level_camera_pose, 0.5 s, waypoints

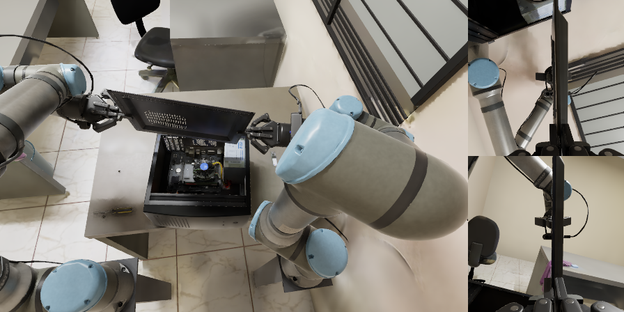R 62 613 437, -100 -2 3, 4 -31 95, 5. L -268 571 453, 99 12 -7, 10 -30 95, 6. Camera 980, 6 87 50, 100 -6 0
R515653359400498503504469595005 L433643363599512493510470595006

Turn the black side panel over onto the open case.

R520665355400496507507420559000 L437654357599513496513420559000
